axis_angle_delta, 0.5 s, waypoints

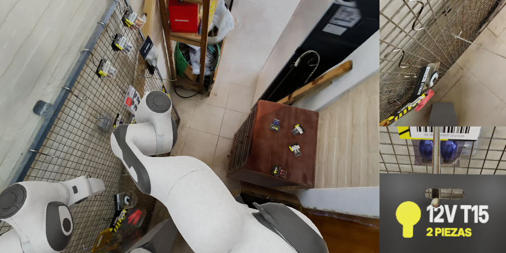R 489 -55 475, 25 30 -92, 78 -62 1, 40. L 321 233 501, -2 0 -100, 1 -100 0, 78. Camera 169 -118 1219, 29 -13 -95, -44 -90 -2

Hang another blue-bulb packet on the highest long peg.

right position: 0.2 0.8 -2.1; rotation: 0.80 -0.60 0.01 16.5; gripper: 3.7
